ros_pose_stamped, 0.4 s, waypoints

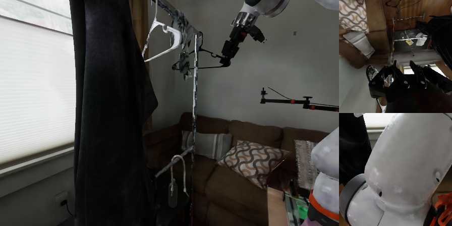R 423 -209 971, 43 -5 -90, 13 99 1, 48. Camera 219 591 840, 57 -80 -19, -82 -58 1
pose: {position: {x: 0.4235, y: -0.2095, z: 0.9710}, orientation: {x: 0.067, y: 0.973, z: -0.010, w: 0.222}}
gripper: {position: 0.0479}

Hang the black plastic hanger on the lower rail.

pose: {position: {x: 0.4962, y: -0.2951, z: 1.0914}, orientation: {x: -0.017, y: 0.921, z: 0.005, w: 0.389}}
gripper: {position: 0.0480}
